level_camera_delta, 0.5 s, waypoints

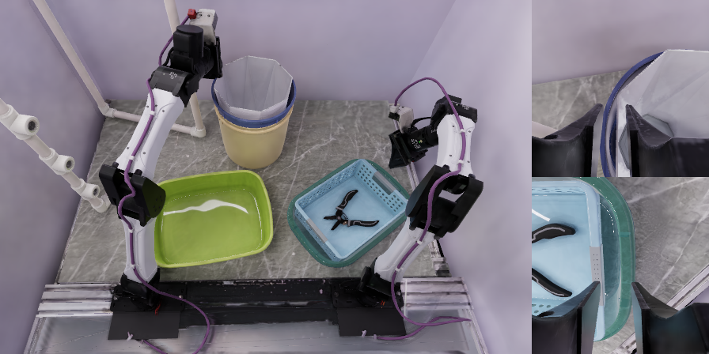R 416 798 534, -39 88 27, 80 17 58, 31. L -119 607 726, 22 35 91, 98 -9 -19, 22. Camera 954, 3 86 51, 100 -3 0

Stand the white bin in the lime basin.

R500500500500500500501 L506537492502501499499
